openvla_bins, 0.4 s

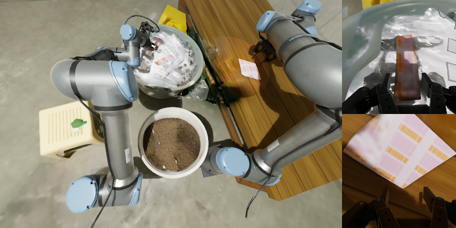R 566 -352 814, -8 33 94, -63 -75 21, 61. L -130 -493 901, 29 -29 91, 85 51 -12, 55. Camera 972, 8 -33 -94

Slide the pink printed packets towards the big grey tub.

125 139 142 128 129 130 233 128 117 77 128 128 128 160
